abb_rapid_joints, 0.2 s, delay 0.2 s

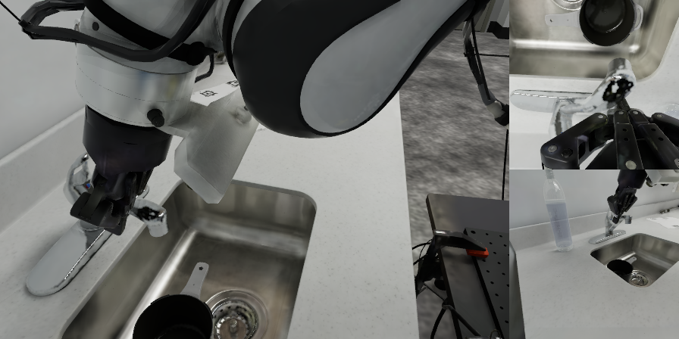R joints 8 18 10 -110 -19 147 32, 668 203 129, 35 -1 -94, 1 100 0, 0. Camera 452 448 406, 18 -80 -58, -97 -23 0
MoveAbsJ [8.3,17.9,10.3,-110.5,-18.9,147.0,32.3], vmax, fine, tool0;
g_MoveTo 0.0;

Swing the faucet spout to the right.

MoveAbsJ [1.3,7.4,9.6,-125.4,-12.0,152.9,20.4], vmax, fine, tool0;
g_MoveTo 0.1;
